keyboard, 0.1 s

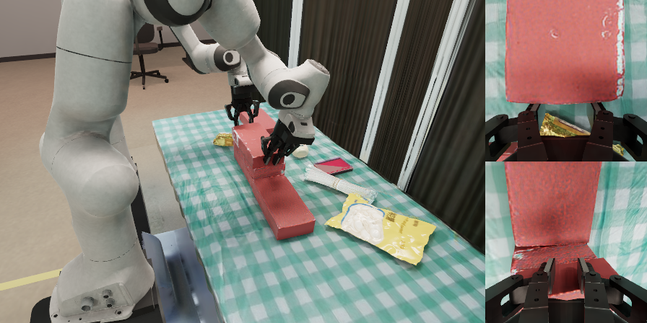R 93 533 858, -32 94 13, -91 -27 -31, 25. L 5 527 1099, 9 97 -23, -95 1 -33, 45. Camera 654, 0 53 85, 100 0 0

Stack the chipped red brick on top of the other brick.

R> d2 r3 s7 L> a2 r4 w6
